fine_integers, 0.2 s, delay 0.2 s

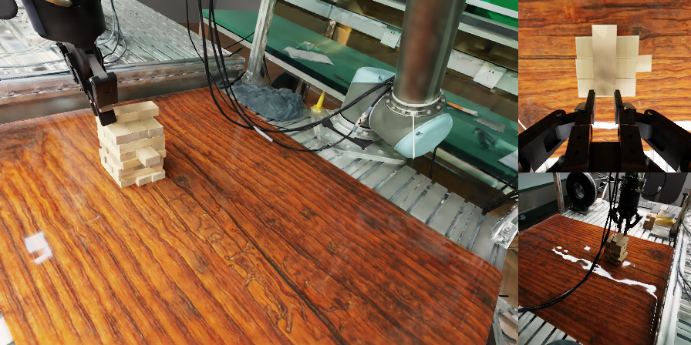R 592 -162 126, -19 1 -98, 7 100 0, 25. Camera 757 244 371, -66 -45 -60, -67 71 21
59233,-16194,12580,-1051,-29487,-46,2454

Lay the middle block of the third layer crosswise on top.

59253,-16060,12452,-1043,-29470,-48,2535
